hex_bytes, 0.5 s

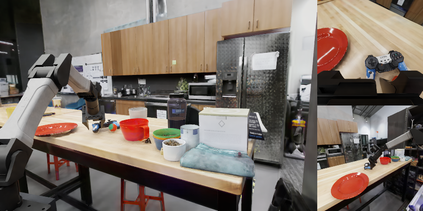R -348 245 954, -21 72 66, 96 1 29, 61. Camera 279, -1 15 99, 100 4 0

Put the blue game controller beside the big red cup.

79A8108978197C780E284
